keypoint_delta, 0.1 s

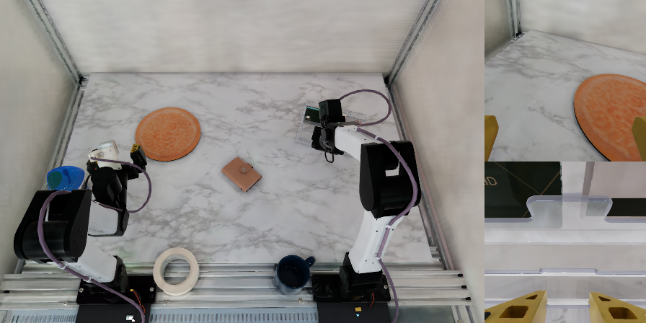R 281 915 606, 14 88 46, 95 0 -30, 28. L -348 837 523, -19 18 97, 97 -13 21, 93. Camera 944, 1 86 51, 100 -1 0

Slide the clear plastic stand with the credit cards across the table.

R521495456493504489484503500 L500500500
